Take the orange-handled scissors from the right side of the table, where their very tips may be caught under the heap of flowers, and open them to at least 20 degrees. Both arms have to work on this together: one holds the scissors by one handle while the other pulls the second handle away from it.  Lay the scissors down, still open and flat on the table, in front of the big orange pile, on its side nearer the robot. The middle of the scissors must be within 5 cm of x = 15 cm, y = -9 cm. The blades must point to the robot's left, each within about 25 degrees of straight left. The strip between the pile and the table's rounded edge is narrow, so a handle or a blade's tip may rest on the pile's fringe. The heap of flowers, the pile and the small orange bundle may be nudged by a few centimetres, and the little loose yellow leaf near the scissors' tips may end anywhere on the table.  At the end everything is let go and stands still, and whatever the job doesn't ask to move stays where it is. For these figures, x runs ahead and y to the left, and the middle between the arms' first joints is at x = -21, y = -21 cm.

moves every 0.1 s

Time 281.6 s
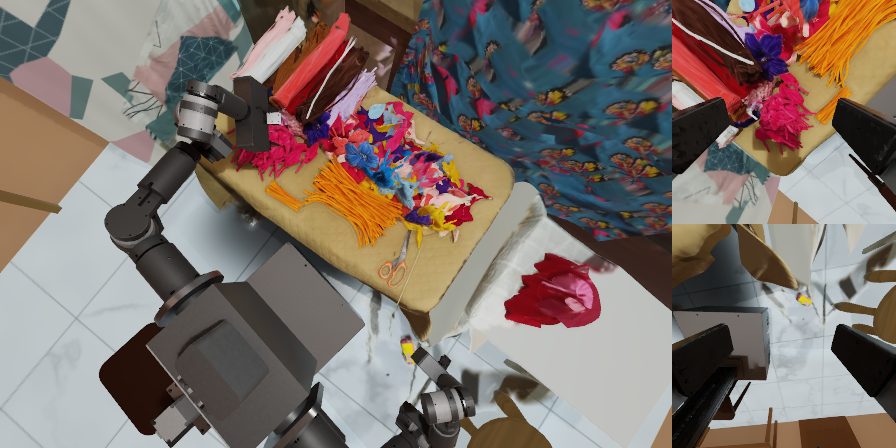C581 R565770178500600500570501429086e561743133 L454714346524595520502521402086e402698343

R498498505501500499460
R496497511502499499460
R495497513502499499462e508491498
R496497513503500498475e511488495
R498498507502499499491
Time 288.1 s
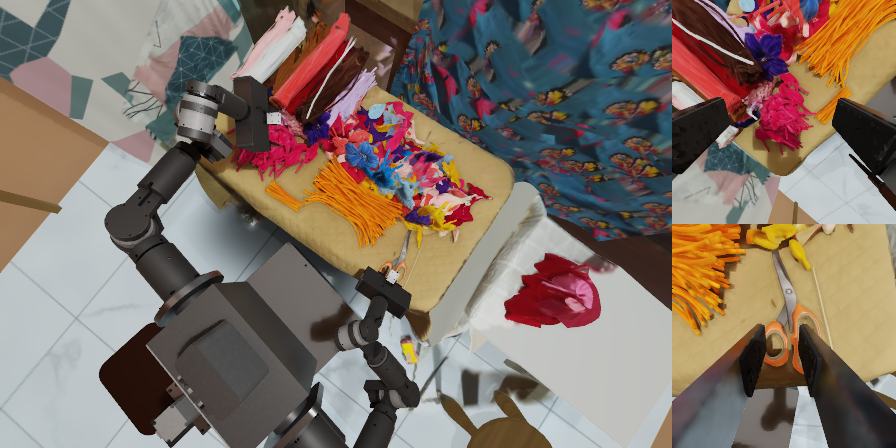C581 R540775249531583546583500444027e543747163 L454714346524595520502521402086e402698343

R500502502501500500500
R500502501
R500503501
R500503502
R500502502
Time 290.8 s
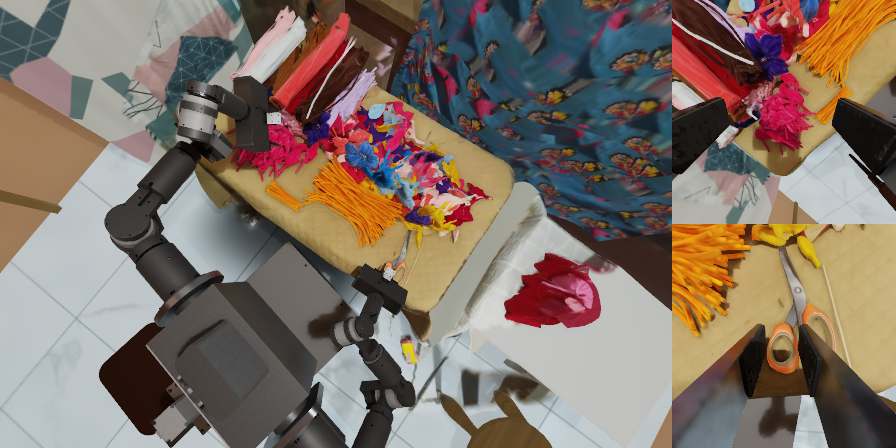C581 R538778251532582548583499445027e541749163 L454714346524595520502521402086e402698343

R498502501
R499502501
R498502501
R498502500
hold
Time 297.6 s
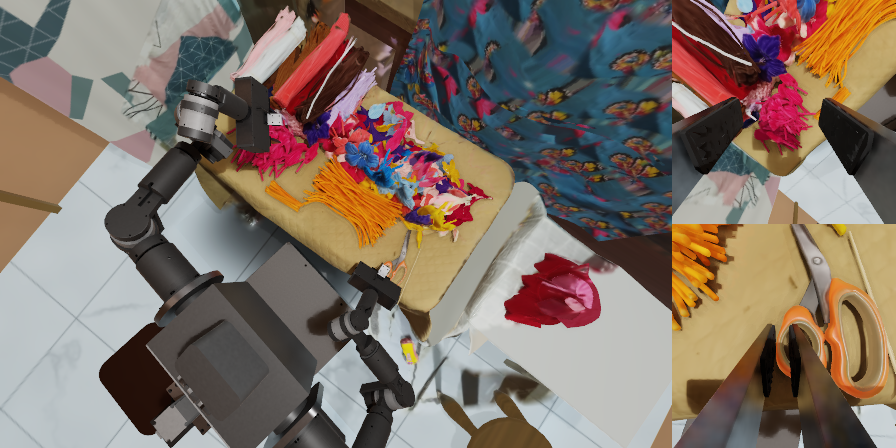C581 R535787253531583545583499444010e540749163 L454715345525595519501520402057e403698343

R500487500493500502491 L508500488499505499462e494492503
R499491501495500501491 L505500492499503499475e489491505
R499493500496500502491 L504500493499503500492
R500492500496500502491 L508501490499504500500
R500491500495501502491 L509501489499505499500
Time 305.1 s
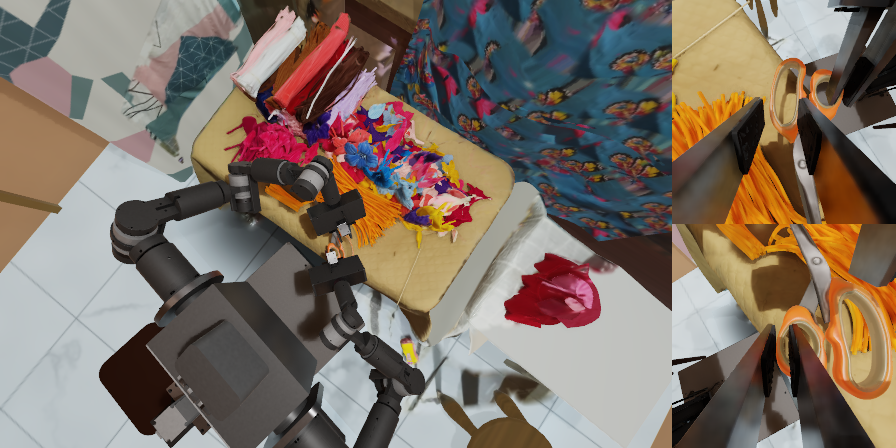C581 R489770264478580556596506529010e545737175 L502762275520586453408500461026e427725318

R498503501500498501492e506494501 L501503499500501500500
R497502501e507492503 L501503499
R498502501 L500503499499501500500
R499502501500499500492 L500503499e498497504
R499502501 L500502499e499496505
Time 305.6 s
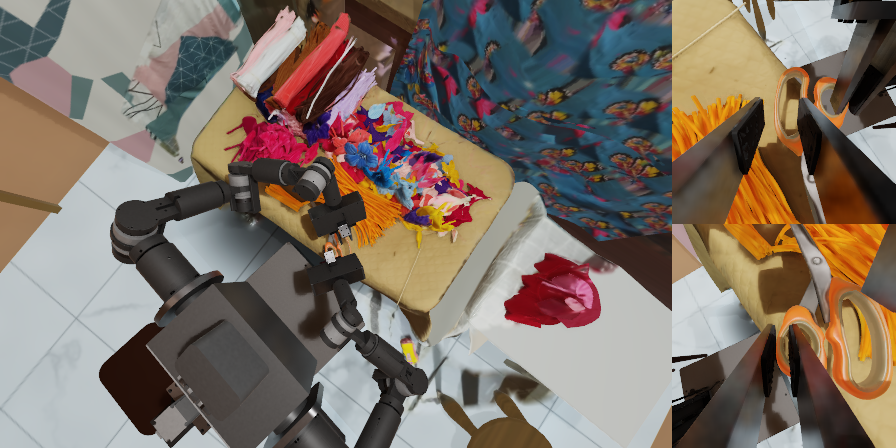C581 R487772265476580556595506532010e546736175 L502763274519585451407500463026e427725318

R499502501 L500502499500501500500
R499502501500499500492 L501502499
R498501501 L501502499
R498501501 L500502499500501500500
R499502500500499501492e504495502
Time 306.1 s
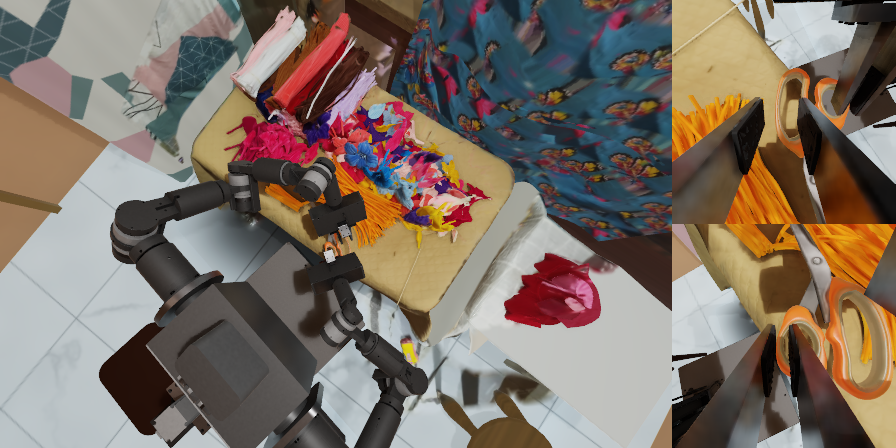C581 R486773266475579555594506533010e546736175 L503764274519585451407500464026e427725319

R499502500e505494501 L500502500
R499501501 L500502500500501500500
R499501501499500500492 L500502499
R499501501499499500492 L500502499500501499500
R498501501 L501502499
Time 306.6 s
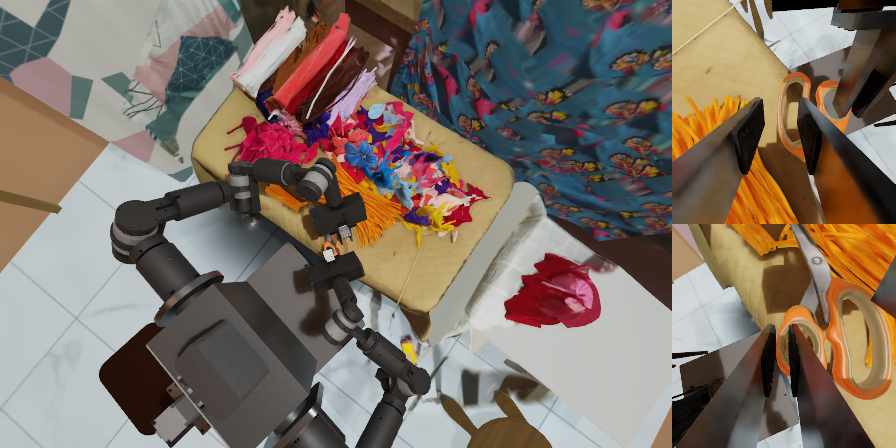C581 R486773266474580554594507535010e547734176 L503765274518585451406500466026e427725319

Le500496504
Le499495504
hold
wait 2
L500502499
L501505497
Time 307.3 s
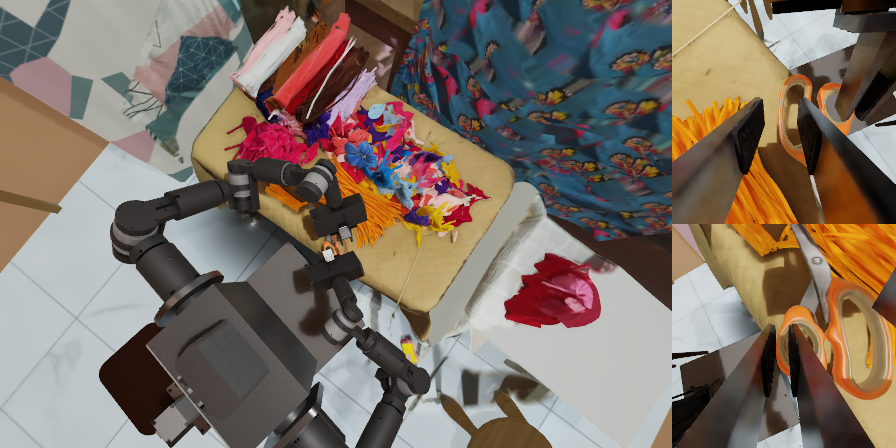C581 R486773266474580554594507535010e547734176 L503766273519585451406501466026e427725319

L502505496501500500500
L500503498
L500503500
L501505500501500499500
L501505500
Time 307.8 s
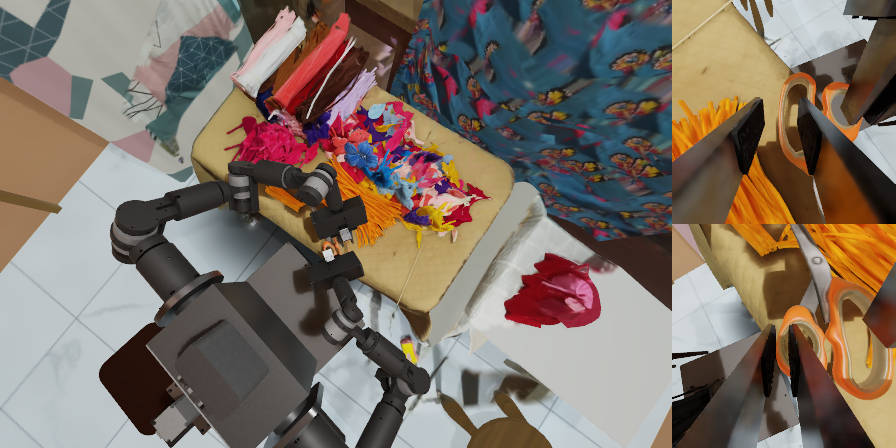C581 R486773266474580554594507535010e547734176 L504768272519586452406502466026e427726319

L500504500
L500504500
L500504500
L500503500
L500503500501500499500
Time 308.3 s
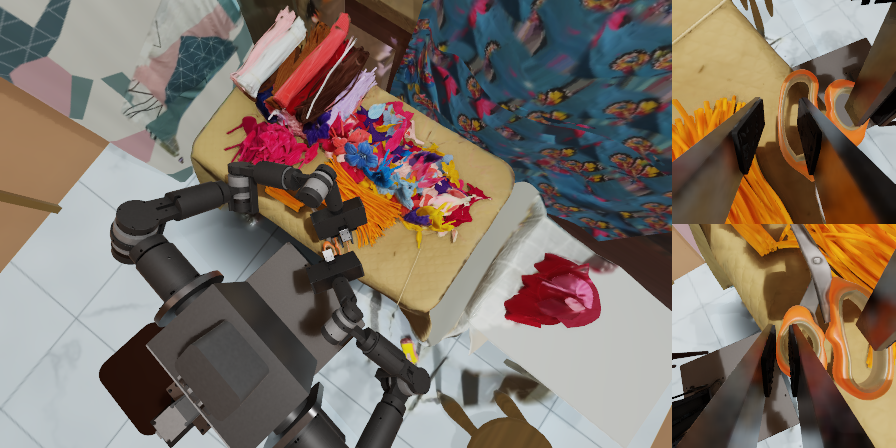C581 R486773266474580554594507535010e547734176 L504770272519586452406503466026e426727318

L500503500
L500502500
L500502500
L500502500e501505496
L500502500e501505495
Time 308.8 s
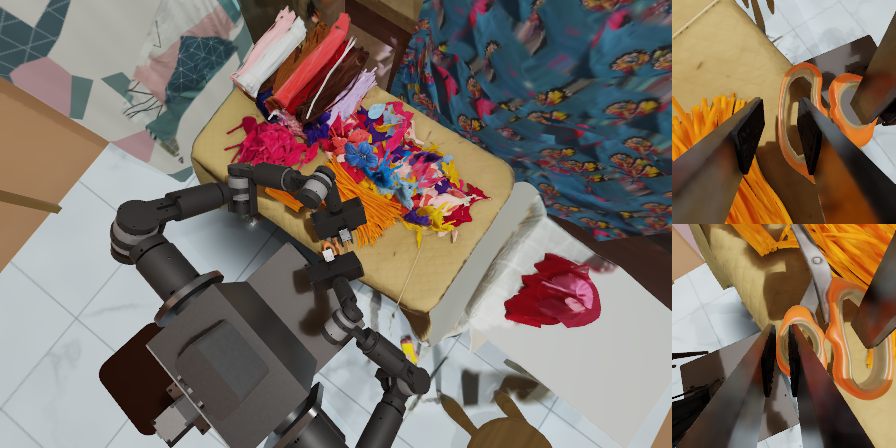C581 R486773266474580554594507535010e547734176 L504772272520586453406503466026e426728318

L501503500
L500503500
L500502500
L500502500
L500502500
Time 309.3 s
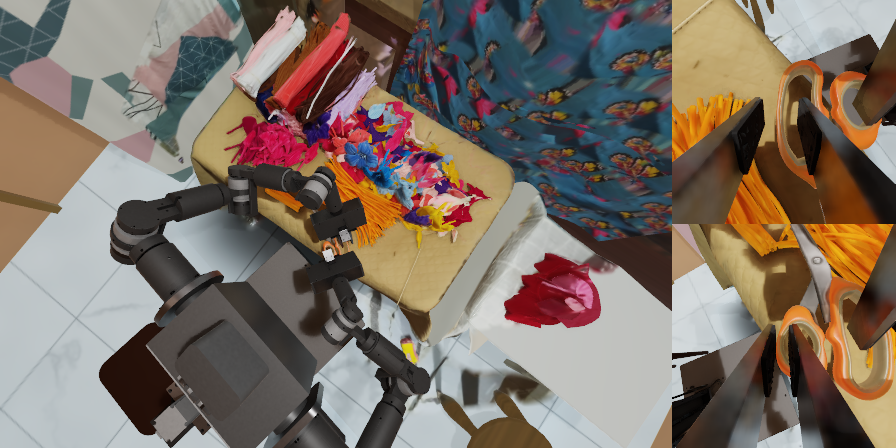C581 R486773266474580554594507535009e547734176 L503773272520586453406503466026e426729317

hold
L500501500500500500474
L500501500500500500474
L500500500500500500495
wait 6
L502500503500495500496
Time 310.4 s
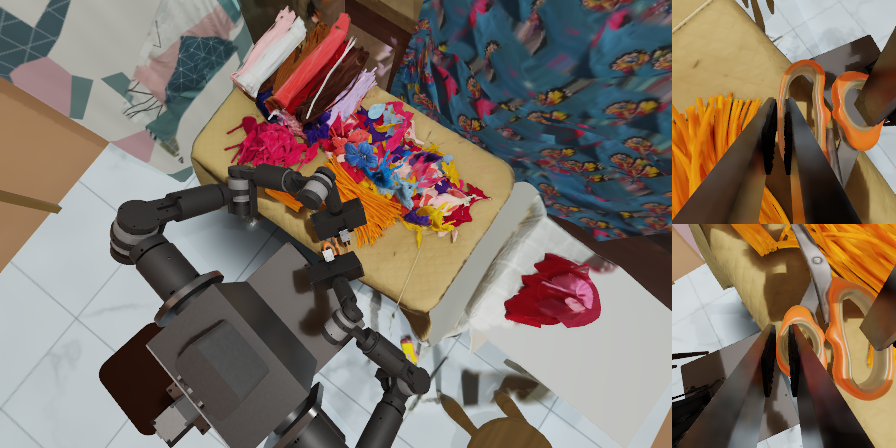C581 R485774266474580554594507534009e547734176 L504773272521586453407503464005e425730317

L505500505500491500496
R500499499 L506500509499486500496
R500499499499500500492 L507500512499482500496
L504501507500489500496
R500501500 L503502507500489500496
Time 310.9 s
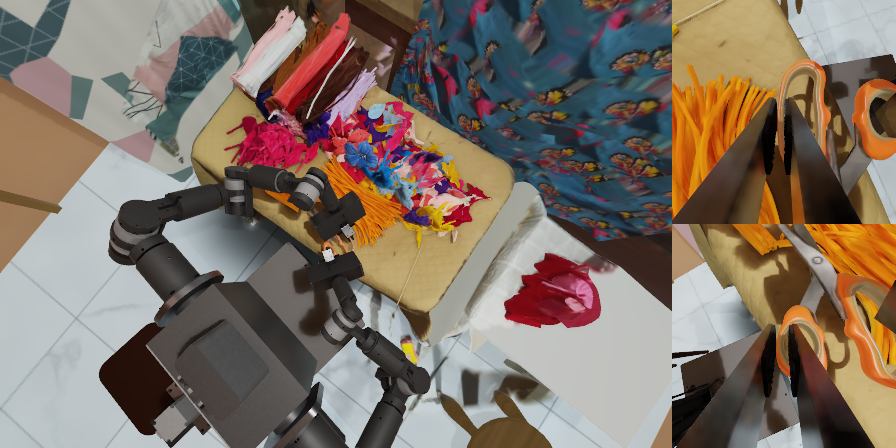C581 R485774266474580554594507535009e547734176 L507773276531586459418503443005e421733318

R500502500499500501492 L505503512499484500496
L503502508499490500496
R500505500 L502506505499494500496
R500509499499501500492 L502510505499492500496
R500506499 L501507503500495500496
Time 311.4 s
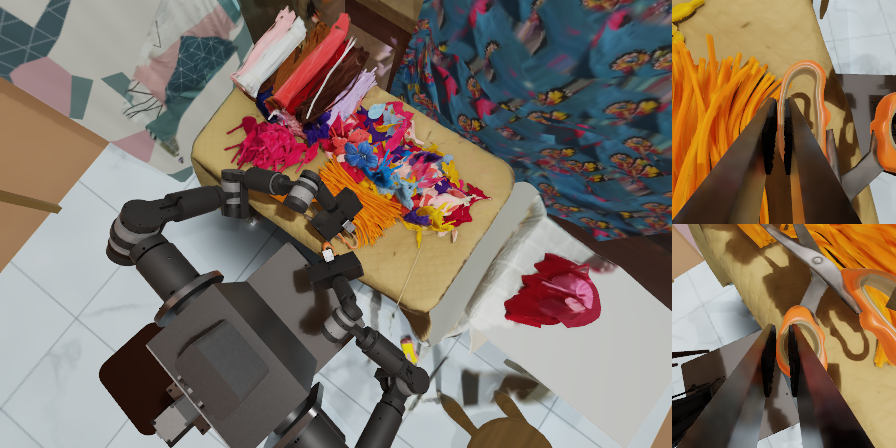C581 R485776266474581553594508534009e547735176 L508776280538585464430501429005e418738317

R499506500 L500507501
R500509500e503498499 L500509500
R500509500e504497499 L500509500e498507494
R500508500 L500508500e498507494
R500507500499500501492 L500507500
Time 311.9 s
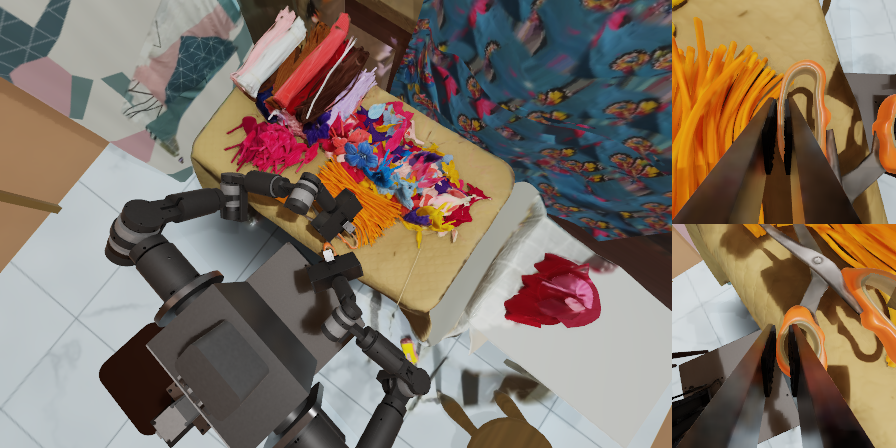C581 R485780266474581553594508534009e547735175 L508780280539585464430502429005e417740315

R500506500 L500506500
R500506500 L500506500
R500506500 L500506500
R500505500 L500506500
R500504500 L500505500
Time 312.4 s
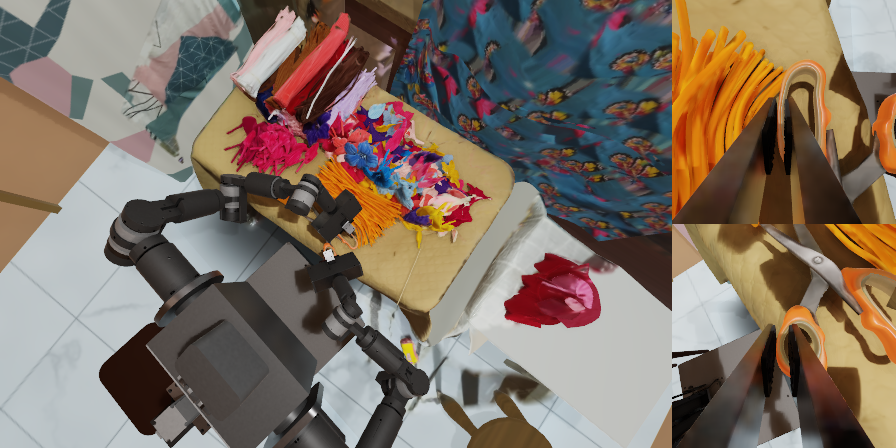C581 R485783266473581552594509534009e547736174 L508783280539585464430502429005e416741315

R500504500e503496501 L500504500
R500504500e503496502 L500504500
R501503500 L500503500
R500503500 L500503500
R500503501 L500503500
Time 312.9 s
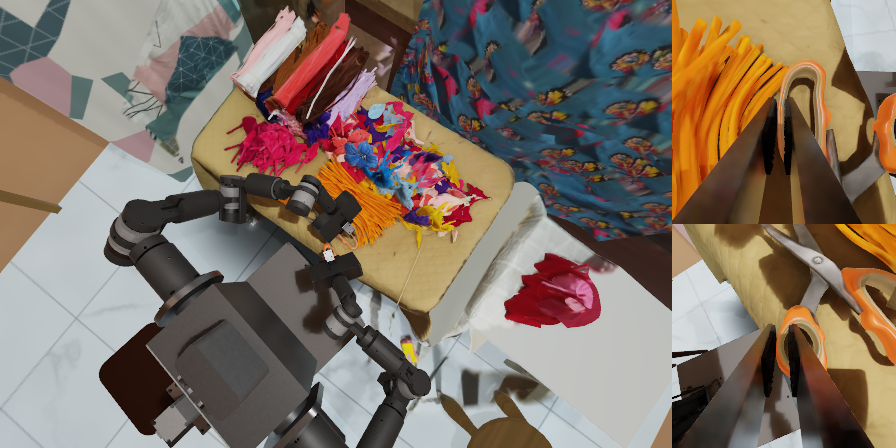C581 R485785266473581552594509534009e548736174 L508785280539585464430502429005e415742314

hold
R500502500 L501502500
R500502500 L500502500
R500502500 L500502500
R500502500 L500502501
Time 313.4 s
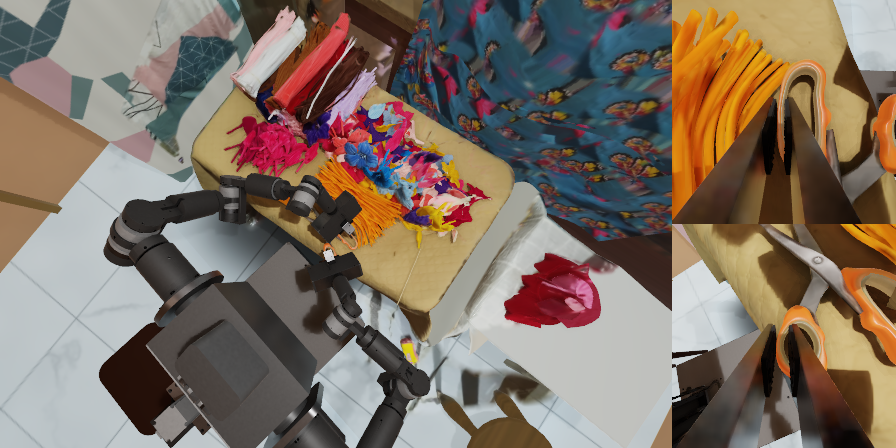C581 R485786266473581552594509534009e548736174 L508786280539585464430502429005e415742314

R501502500 L500502500
R501502500 L500503500
R500503500 L500503500
R500502500e502496502 L500502500
R500502500e503495502 L500502500
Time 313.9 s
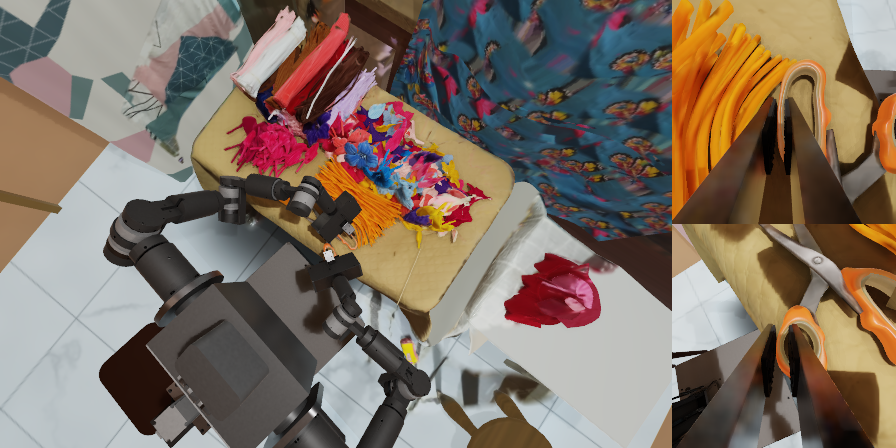C581 R485788266473581552594509534009e548736174 L508787280539585464430502429005e415743314

R501502500 L501502500
hold
hold
hold
hold
R500500500500500499514 L500500500499500500516
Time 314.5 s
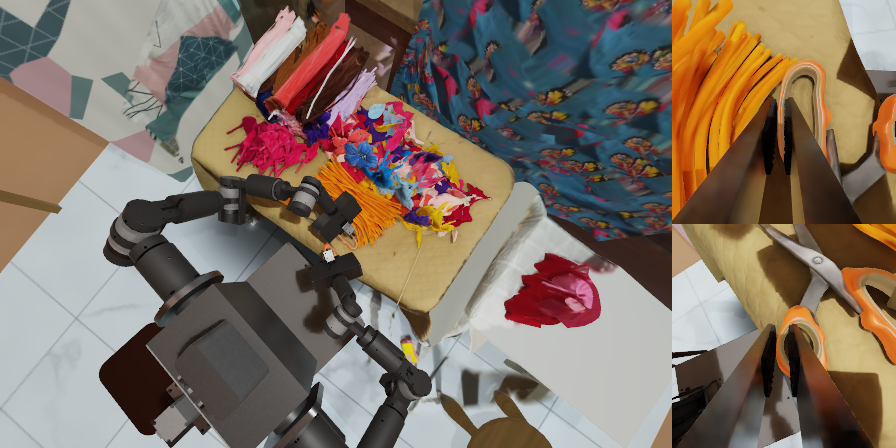C581 R485788266473581552594509534013e548735174 L508788280539585464430502429010e414743314

R500500500500500499512 L500500500499500500516
L500500500500500500505
hold
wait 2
R500496499 L499495501
R501491499 L498490501
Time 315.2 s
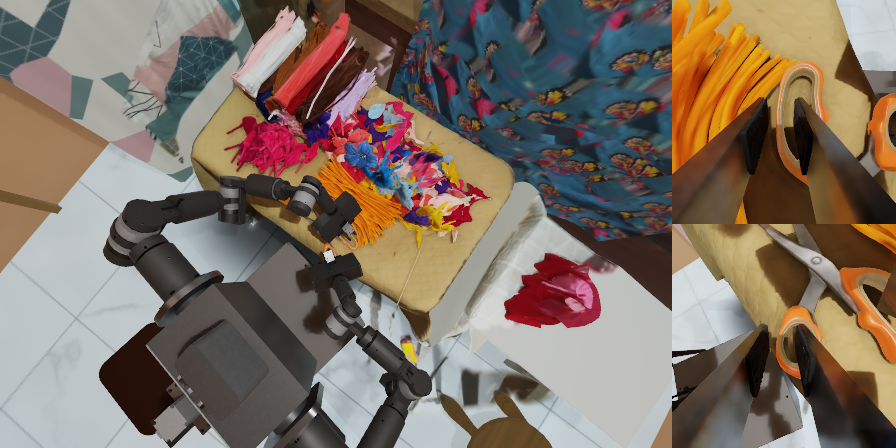C581 R485787265474581552594508534022e549734174 L508787280539585463429501429020e415742314

R502480497 L497480503
R503471494 L496471504
R506461490 L493460507
R508455487 L490453510
R508462488e500500500 L491460510
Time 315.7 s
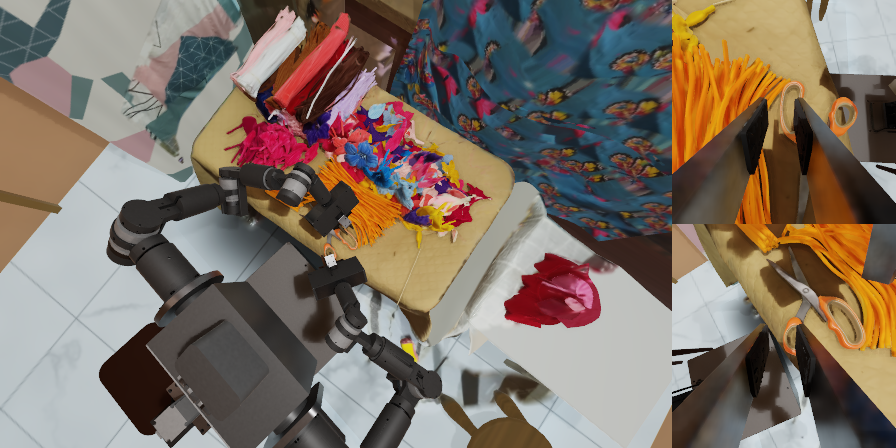C581 R488768261474581552594508534022e553728176 L504768283539585463430501429020e417736319

R506469489e494507500 L493468509
R503484494 L496484505
R500496499 L499496501
hold
hold
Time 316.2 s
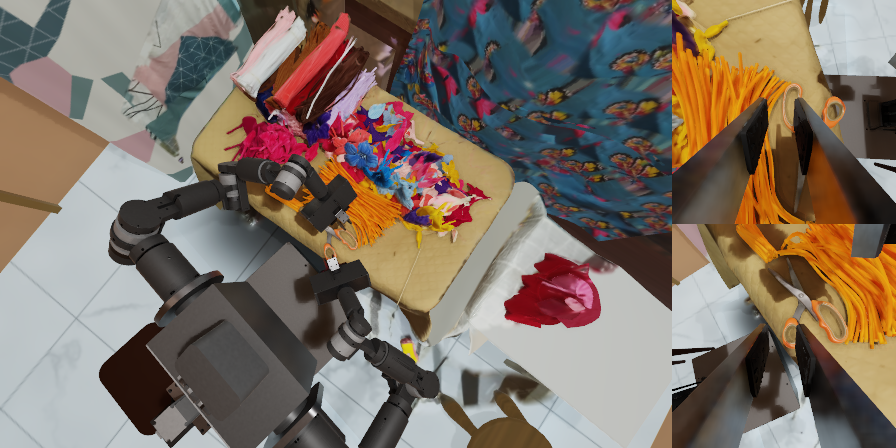C581 R489762258474581553594508534022e552730176 L503761285539585464430502429020e417733321

hold
hold
hold
hold
hold
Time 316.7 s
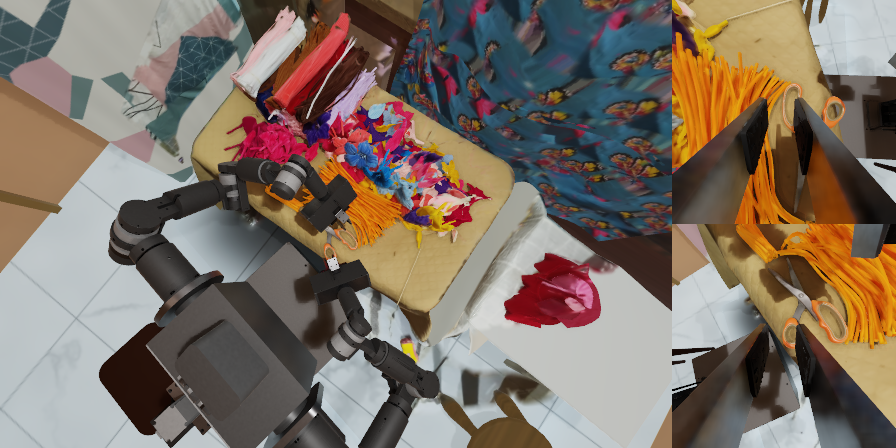C581 R489762258474581553594508534022e552730176 L503761285539585464430502429020e417733321

hold
hold
hold
hold
hold
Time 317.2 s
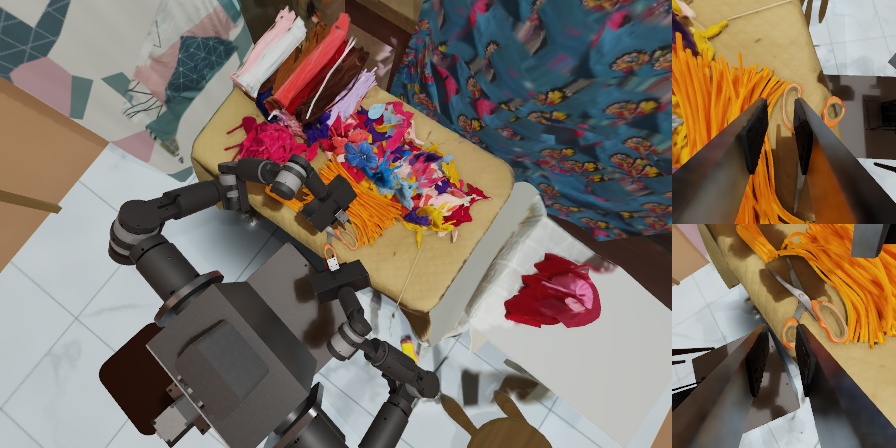C581 R489762258474581553594508534022e552730176 L503761285539585464430502429020e417733321

done
